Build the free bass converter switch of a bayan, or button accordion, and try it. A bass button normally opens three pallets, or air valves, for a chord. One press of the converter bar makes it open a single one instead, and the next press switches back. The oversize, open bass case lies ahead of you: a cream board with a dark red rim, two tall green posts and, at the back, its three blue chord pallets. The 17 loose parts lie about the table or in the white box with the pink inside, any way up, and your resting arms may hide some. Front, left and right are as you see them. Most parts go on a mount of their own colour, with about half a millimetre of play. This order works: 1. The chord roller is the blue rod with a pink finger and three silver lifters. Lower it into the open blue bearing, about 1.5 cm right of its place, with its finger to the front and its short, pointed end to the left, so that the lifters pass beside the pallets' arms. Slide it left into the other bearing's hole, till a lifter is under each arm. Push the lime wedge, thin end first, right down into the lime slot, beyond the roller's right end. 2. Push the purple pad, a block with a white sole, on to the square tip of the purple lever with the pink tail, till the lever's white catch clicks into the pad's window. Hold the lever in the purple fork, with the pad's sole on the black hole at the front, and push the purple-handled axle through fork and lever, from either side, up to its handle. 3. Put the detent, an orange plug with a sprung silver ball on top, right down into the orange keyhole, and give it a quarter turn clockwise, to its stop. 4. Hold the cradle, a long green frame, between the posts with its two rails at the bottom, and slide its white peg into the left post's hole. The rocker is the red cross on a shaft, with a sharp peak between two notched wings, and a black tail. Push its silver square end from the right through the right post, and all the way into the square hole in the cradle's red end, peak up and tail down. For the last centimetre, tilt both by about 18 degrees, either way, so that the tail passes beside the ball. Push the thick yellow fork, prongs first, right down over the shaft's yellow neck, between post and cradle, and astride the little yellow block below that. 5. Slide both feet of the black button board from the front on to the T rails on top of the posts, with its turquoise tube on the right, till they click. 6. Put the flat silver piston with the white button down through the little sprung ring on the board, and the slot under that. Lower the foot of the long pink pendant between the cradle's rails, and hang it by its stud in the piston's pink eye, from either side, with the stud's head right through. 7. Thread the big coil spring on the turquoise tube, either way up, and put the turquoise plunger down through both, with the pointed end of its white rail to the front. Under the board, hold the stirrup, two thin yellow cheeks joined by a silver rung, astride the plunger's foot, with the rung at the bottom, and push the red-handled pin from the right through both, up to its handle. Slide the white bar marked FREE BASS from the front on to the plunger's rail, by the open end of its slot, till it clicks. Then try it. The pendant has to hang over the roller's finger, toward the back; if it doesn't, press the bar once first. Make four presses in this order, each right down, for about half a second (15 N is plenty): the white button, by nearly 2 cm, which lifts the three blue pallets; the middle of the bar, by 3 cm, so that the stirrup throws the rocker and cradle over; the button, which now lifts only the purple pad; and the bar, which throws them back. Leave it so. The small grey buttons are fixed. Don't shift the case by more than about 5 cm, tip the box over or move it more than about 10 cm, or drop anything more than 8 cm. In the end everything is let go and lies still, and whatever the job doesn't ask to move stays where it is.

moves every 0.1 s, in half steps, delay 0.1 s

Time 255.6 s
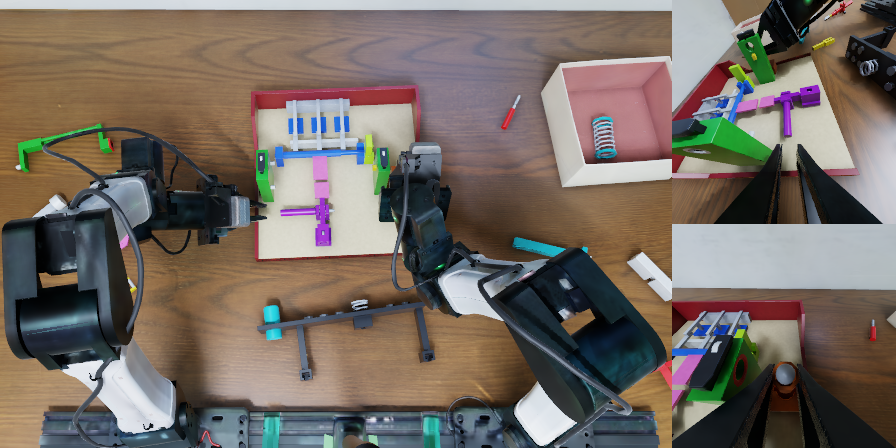C572 R530704346495539592600502504023 L469709324588545517504527404016

R501518496495498497500
R501518496495498497500
R501516496495498497500
R501516496495498497500
R501516496494498499500
R501516496494498499500
R501516496
R501514496
R501516496
R501514496
R501514496
R501514496
R501514496
R501514496
R504508499494498499490
R506504499492500498490
R504496499492498498490
R502490498492498498490
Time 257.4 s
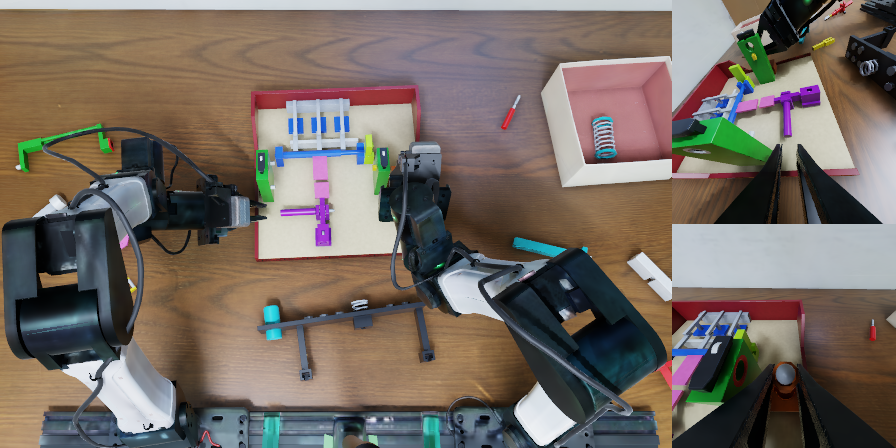C572 R530704346496540592600501504023 L469709324588545517504527404016

R503490497490496500490
R501490496487496501490
R500490498491496504490
R502482500
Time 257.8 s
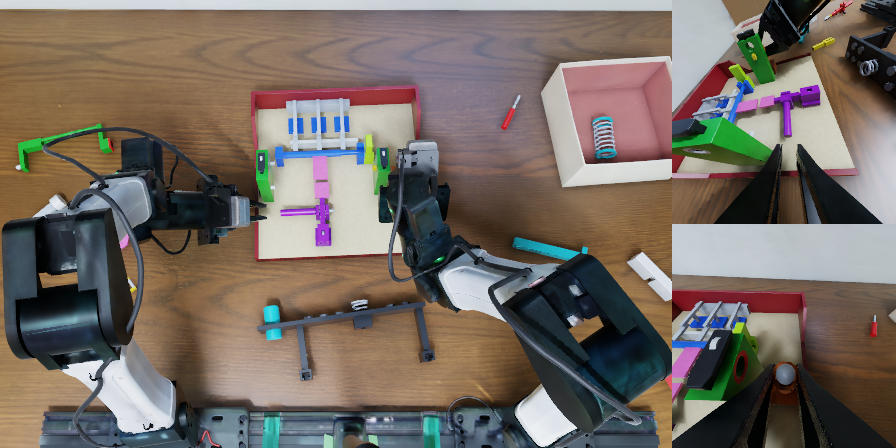C572 R530705345496547588600499505023 L469709324588545517504527404016

R504480501
R504478501
R504480501
R504478501
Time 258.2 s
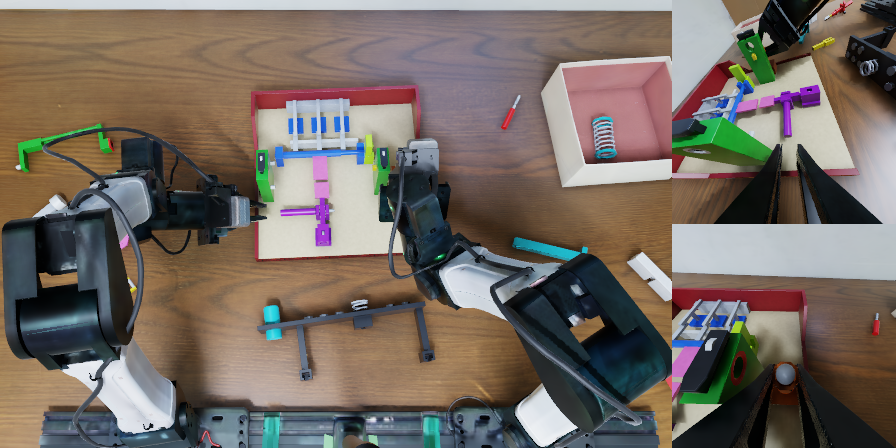C572 R530705345495548588600500506023 L469709324588545517504527404016

R502480500
R502480500
R502480500
R502480500
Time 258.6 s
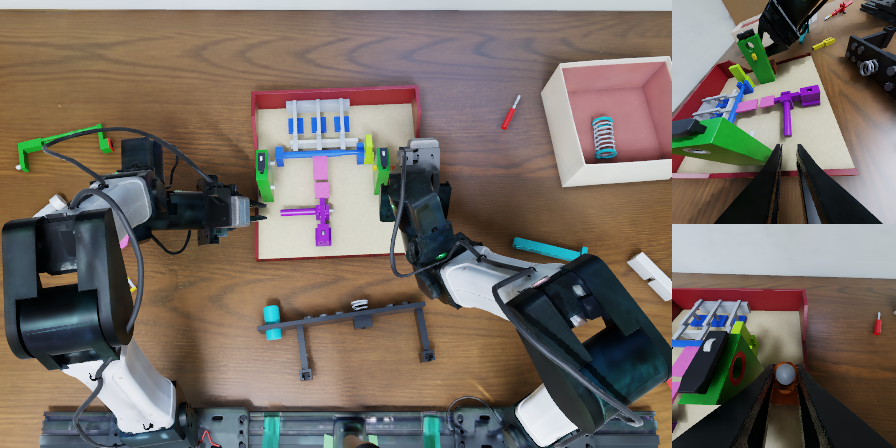C572 R530705346494548587600501506023 L469709324588545517504527404016

R502480500
R502480498
R502480500
R500480500
R500480500
R502480500
R502480500
R500480500
R500480500
R498482498504500501507
R497484497
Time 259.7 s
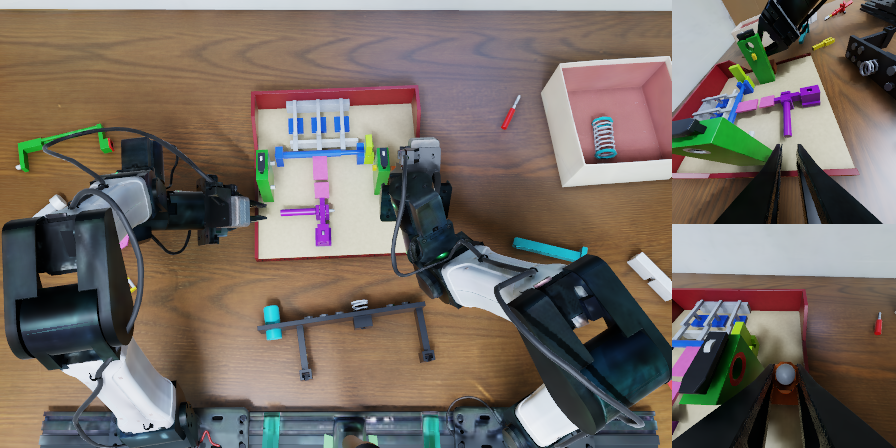C572 R530705346494549587600501506023 L469709324588545517504527404016

R497488497
R498490498
R498494498
R499500496
R499504496
R499508496
R499508496
